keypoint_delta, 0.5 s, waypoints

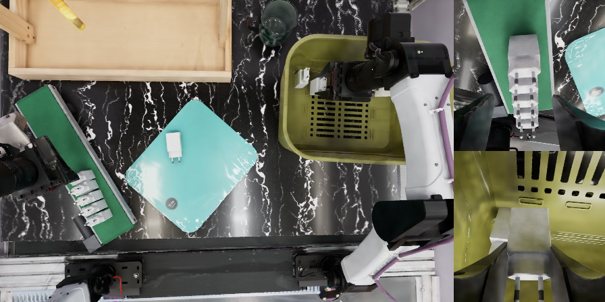R 262 644 173, -6 99 11, -1 11 -99, 36. L -339 585 -55, -1 99 12, 92 -4 40, 56. Camera 741, 4 100 1, 100 -4 0

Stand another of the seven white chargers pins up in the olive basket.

R505516518496501490493499513
